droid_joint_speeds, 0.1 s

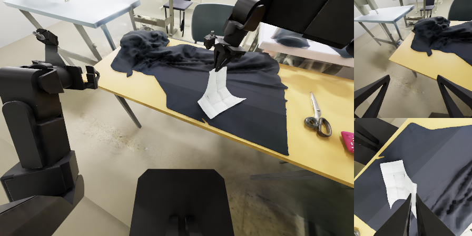R joints -88 27 93 -62 -75 78 60, 608 -128 129, -11 23 -97, 92 39 -1, 8. L joints 12 -27 13 121 22 -2 -77, 546 361 154, 84 11 -53, 3 -99 -16, 99. Torso joints 140. Base. Camera 218 27 413, 50 0 -87, 0 -100 0

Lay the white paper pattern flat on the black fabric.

[0.34, -0.27, -0.45, 0.55, 0.61, 0.26, -0.17, 1.00, 0.00, 0.00, 0.00, 0.00, 0.00, 0.00, 0.00, 0.01, 0.000, 0.000, 0.000, 0.00]
